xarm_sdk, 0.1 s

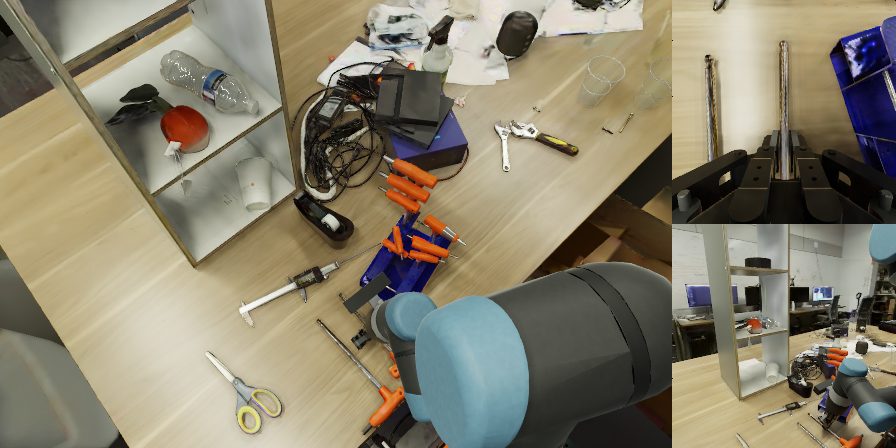R 398 -1 26, 27 0 -96, -2 -100 0, 9. Camera 214 228 1048, 36 -28 -89, -64 -76 -2
arm.set_servo_cartesian([398.0, -1.1, 26.2, -179.9, -15.9, -1.1])
arm.set_gripper_position(87)

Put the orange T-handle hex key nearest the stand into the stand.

arm.set_servo_cartesian([401.0, -7.0, 71.6, -177.9, -13.3, -3.7])
arm.set_gripper_position(0)
